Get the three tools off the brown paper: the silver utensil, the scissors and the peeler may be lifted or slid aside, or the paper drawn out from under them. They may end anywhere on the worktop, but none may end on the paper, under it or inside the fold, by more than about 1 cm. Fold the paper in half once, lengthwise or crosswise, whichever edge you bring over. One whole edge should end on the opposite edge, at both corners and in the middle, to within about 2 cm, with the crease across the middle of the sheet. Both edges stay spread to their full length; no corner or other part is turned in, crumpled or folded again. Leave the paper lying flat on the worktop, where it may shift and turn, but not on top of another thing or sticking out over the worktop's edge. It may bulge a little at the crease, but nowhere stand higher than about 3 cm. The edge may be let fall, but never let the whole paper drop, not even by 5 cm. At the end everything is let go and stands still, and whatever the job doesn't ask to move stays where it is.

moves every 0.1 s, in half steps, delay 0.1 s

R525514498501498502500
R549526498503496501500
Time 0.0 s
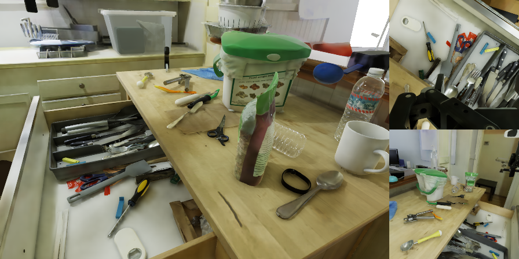C529 R417508392508598481415517551088e344446307

R573538497504494502495
R588546494504492502495
R594548492503490501493
R595548494503490501500
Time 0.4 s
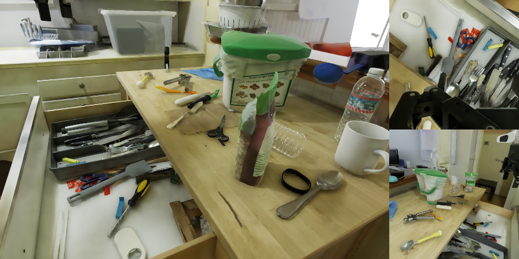C529 R427514391506598484414514549083e347445310

R593546495503490501495
R593544495503490501500
R592544493503490501495
R592542493503488501500
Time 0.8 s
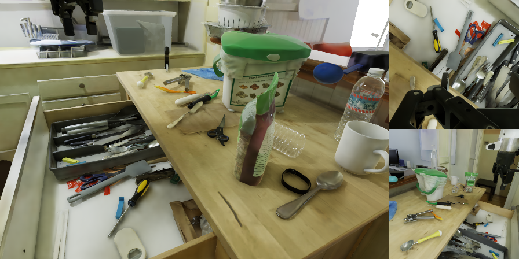C529 R440521391505599486412511546078e353443314

R593542495502488499494
R594540497502490499500
R595538498502490499495
R597538497503490501500
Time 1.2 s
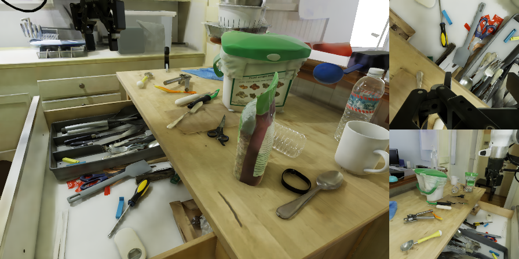C529 R453529390505599489410509542070e360441320

R600536498503490501495
R601538497503490501500
R601538500503490501495
R599538501503490501500
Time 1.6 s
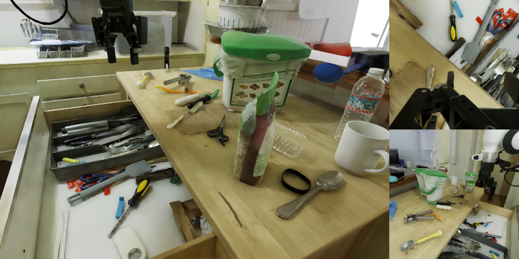C529 R465536389505599490408508538065e368441326

R598538502503490501495
R599538503504490502500
R597538505504490502495
R598540506505490504500
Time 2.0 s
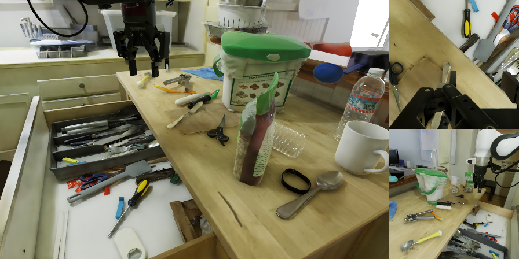C529 R477542388504600491406507534059e377442332

R598540506505490504495
R599540508507490503500
R601540507507492503495
R601540507507492503500
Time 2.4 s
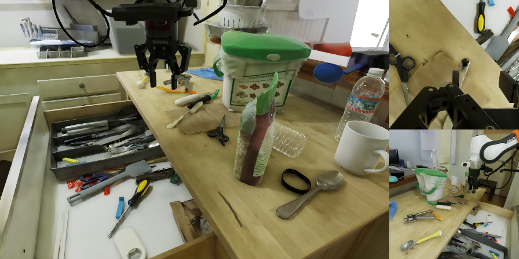C529 R490549387503600494405505531054e387444339

R600540505506492501495
R601542507506490501500
R601542507506490501495
R601542507506490501500
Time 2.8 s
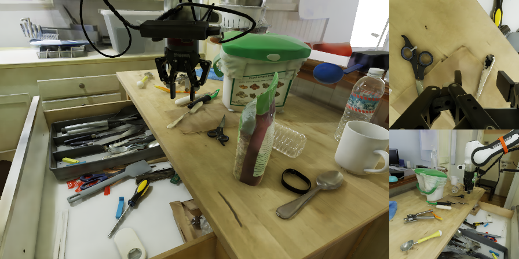C529 R501556387502600495404503527048e397449345

R603540506506490501495
R600538505506492501500
R579528507506494501500
R570524508506494501500
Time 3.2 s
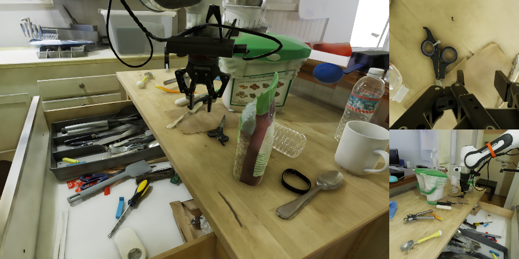C529 R513562386501600497403502524045e406454349

R559518509506494501500
R554514509506494501500
R544510509504494502500
R537508509
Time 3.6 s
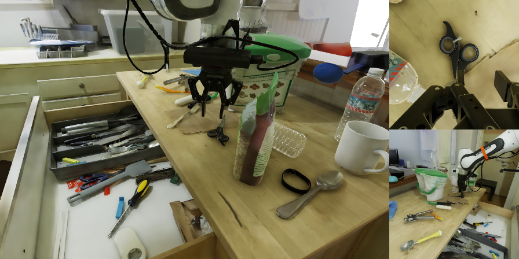C529 R519565386501600498403502522045e411458351

R530506509
R526504509
R524502508
R522500507504496502500
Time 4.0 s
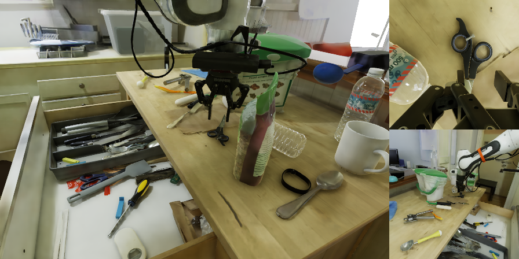C529 R522566386501600498402502521045e414461352

R519500507505496504500
R518500505505496504500
R513498505
R509496506
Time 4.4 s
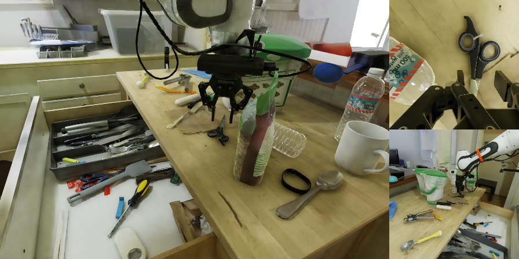C529 R525567386501600499402502520045e416462352

R506496508
R504494509
R503494508
R502494506
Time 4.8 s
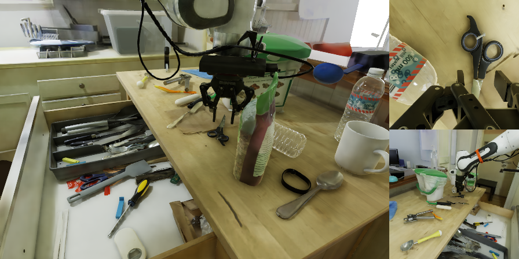C529 R525567387501600499402501520045e416463352

R503494505
R502496503
hold
hold
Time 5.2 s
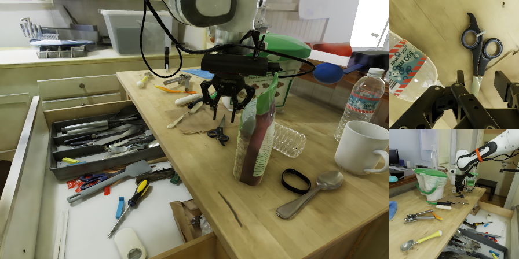C529 R525567387500600500402500520045e417463352

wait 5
R497504499
R494510502
R494512502
R493516504
R492518506
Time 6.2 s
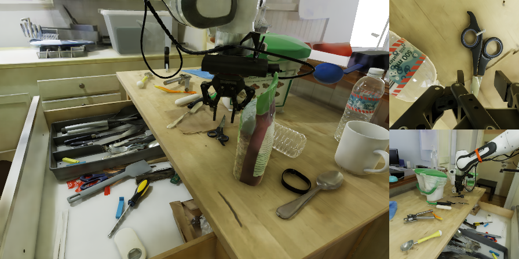C529 R525568388499600500402499519045e417464353

R492518506
R492520503
R492520503
R494518502
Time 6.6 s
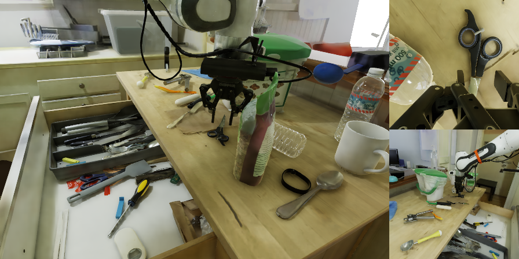C529 R524570388498600500402498519045e418464353

R497520502
R498522501
R499520503
R498522501
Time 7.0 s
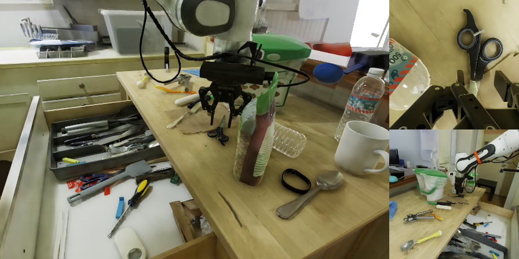C529 R524572388498600500402498519045e418465353

R498522501
R498520501
R498522501
R498522501
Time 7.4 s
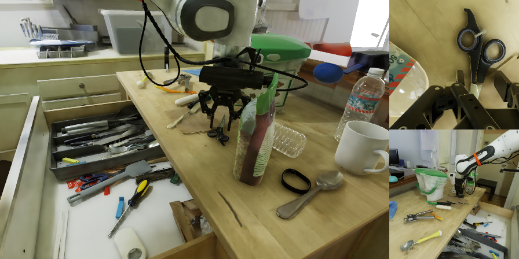C529 R524575388498600500402498519045e419465354

R498520501
R498522501
R498528501
R500500500500500500500
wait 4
R500498500
R500498500500500500460
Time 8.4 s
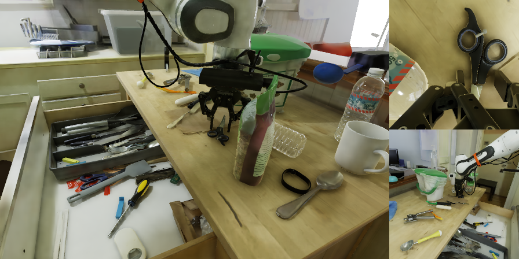C529 R524575388498600500402498519045e419465354

R500498500500500500460
R500500500500500500460
R501502497500500500469
R498504497500500500479
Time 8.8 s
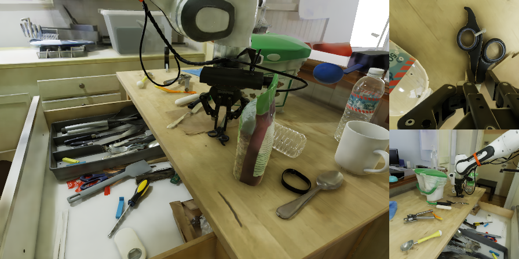C529 R524574388498600500402498519020e419466354

R498504497500500500481
R498504497500500500481
R498504497500500500481
R496504498
R496504498
R497504499
R497504499
R497504499
R497504499
R497504499
R497504499
R497504499
R497502499
R497502499
R497502499
R498476497
R498450497
R494436487500510500490
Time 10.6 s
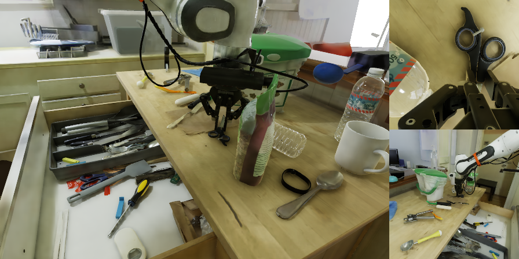C529 R524574388498600500402498519020e418465353

R488426479499520498490
R483432463499534498490
R475446452499546498490
R469460444497552499490
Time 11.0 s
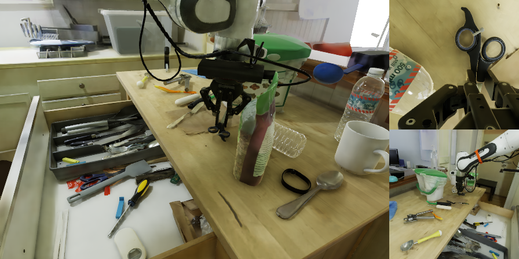C529 R523569383498600500406498533020e416462351

R468468442499556498490
R469472444498558497490
R471472447498558494490
R473472449500558493490
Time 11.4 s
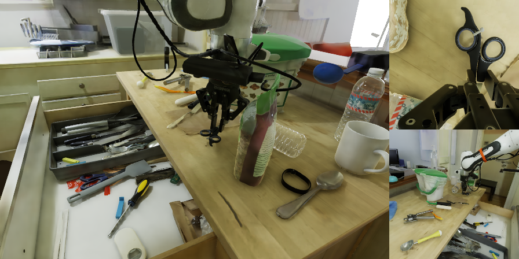C529 R519568373497600499418498557020e413458348

R472472451500558493490
R475480459500554493490
R479488468500550493490
R486500483500534493490
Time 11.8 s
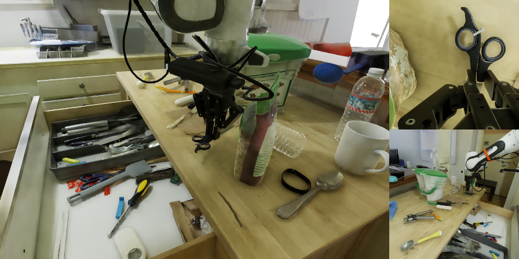C529 R516569366497600499432499574020e410456346

R493506493501522494490
R497504499501512494490
R502496503501508494490
R506494506501506494490
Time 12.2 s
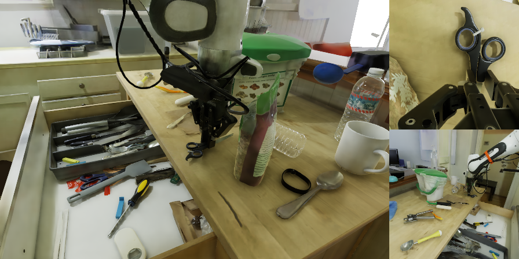C529 R513573364498600500438499578020e409455345

R510494508501506494490
R513496508501506494490
R513496508499506496490
R514496507499506496490
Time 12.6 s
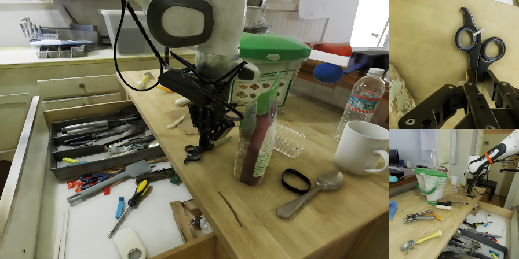C529 R513574364498600500438499578020e409455345

R514500507499506496490
R514500507499506496514
R514500507499506496514
R514500507499506496514
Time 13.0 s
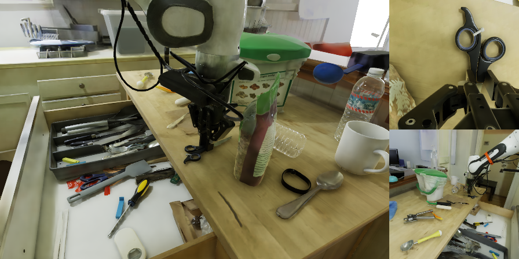C529 R513575364498600500438498579027e409455346

R514498507499504496506
R512498507
R511498505
R509498506
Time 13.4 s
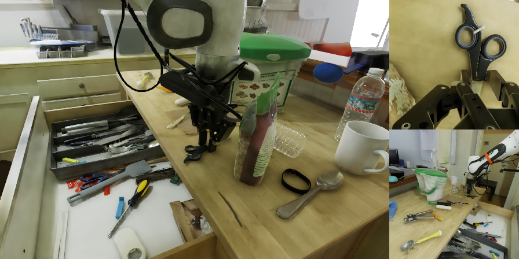C529 R514575365499600500439499579034e409455346

R508498504
R505498504
R506496501
R504496502
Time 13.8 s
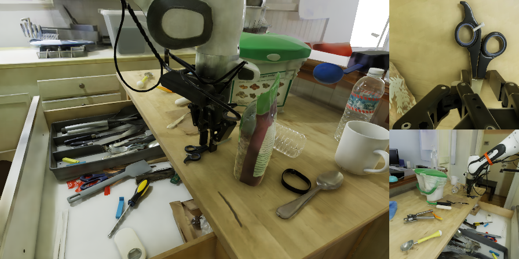C529 R514575365500600500439500580034e409456346

R504496502
R503496501
hold
hold
hold
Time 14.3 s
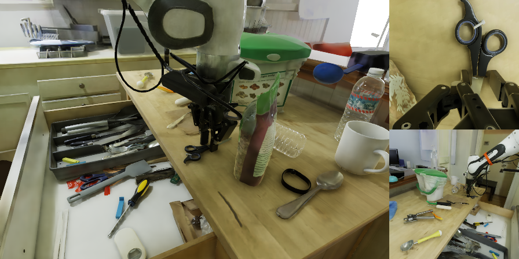C529 R515575365500600500439500580034e409456346

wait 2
R497470499
R497444499
R491430508
R482422517498498501500
R470440535498490501500
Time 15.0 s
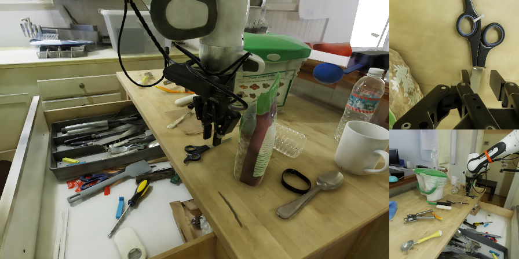C529 R516567368501600501439499580034e408454346

R461460546497484502500
R453480558497480502500
R448494566496478501500
R445500568496476501500
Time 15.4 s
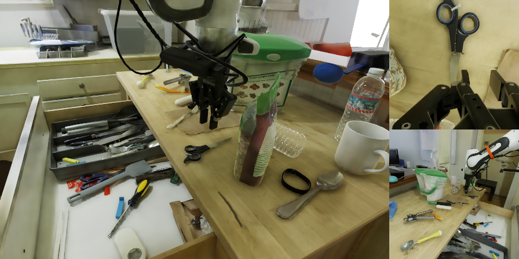C529 R513564377500600502434499575034e405453347

R444502567496476501500
R444500567496476501500
R445500566497476499500
R447498565497476499500
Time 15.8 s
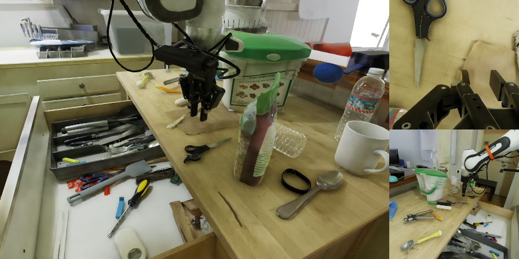C529 R507566389499600501427499568034e404453350

R451498560497476499500
R462496540498480497500
R467498530498482497500
R472498523498484497500
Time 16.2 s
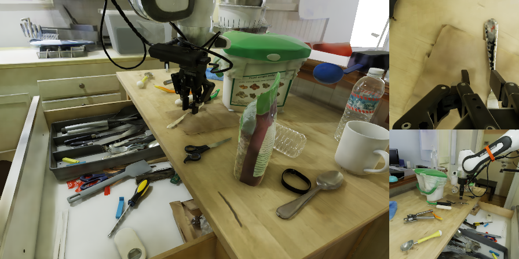C529 R501566399499600501421498562034e403453352

R473498521498484497500
R477498516498486497500
R480498513498486497500
R482498510498488497500
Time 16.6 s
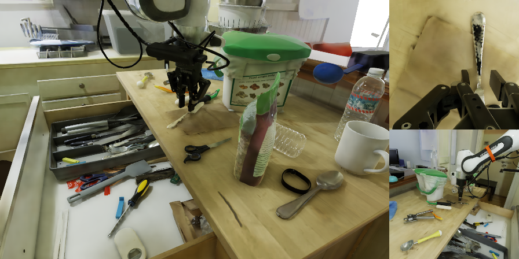C529 R499566404498600501419498559034e402453353

R484498508498488497500
R486498507498488497500
R488498503498488497500
R488498503498488497500
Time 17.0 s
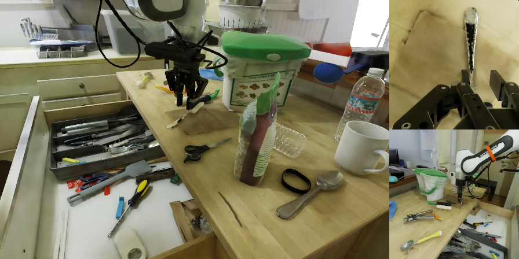C529 R497566406498600501418498557034e402453353

R489500502498488497500
R490498499498490497500
R493498497498492497500
R494498494498492497500
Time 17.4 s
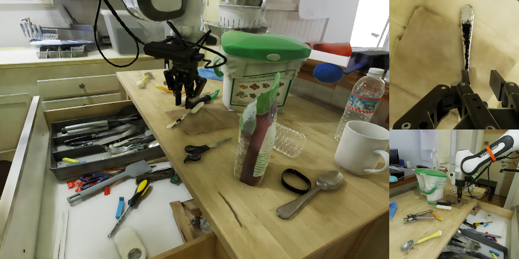C529 R497566407498600501417498556034e402453354

R496498493498492497500
R496498493498492497500
R496498493498492497500
R496498493499494496500
R496498493
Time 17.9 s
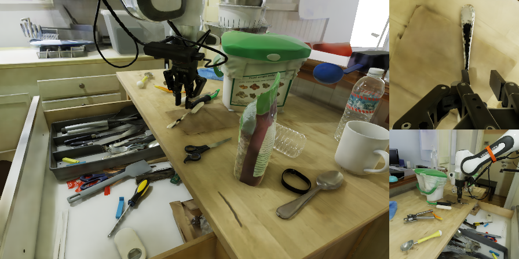C529 R497567408500600499415500553034e401453353

R494498492
R496496493
R497496495
R499496498
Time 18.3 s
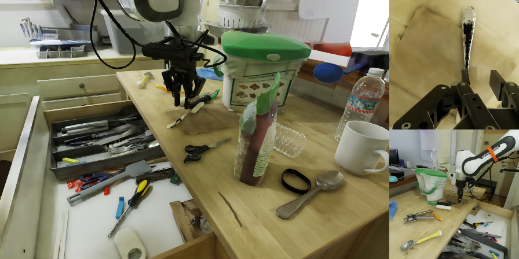C529 R496566407500600500415501553034e401453353

hold
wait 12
R511514495
R519522489
R523526487498502501500
